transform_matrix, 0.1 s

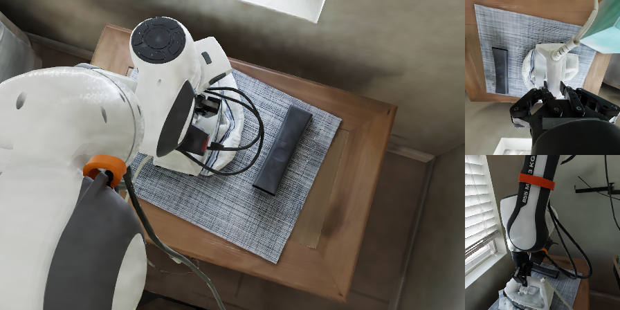R 470 26 129, 0 -2 -100, 0 100 -2, 35. Camera 240 -131 1142, 17 5 -98, 28 -96 0
matrix: -1.000 0.000 -0.004 0.470 0.001 1.000 -0.016 0.026 0.004 -0.016 -1.000 0.129; gripper: 0.035

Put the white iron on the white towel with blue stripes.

matrix: -1.000 0.003 0.001 0.473 0.003 1.000 -0.004 0.028 -0.001 -0.004 -1.000 0.126; gripper: 0.000
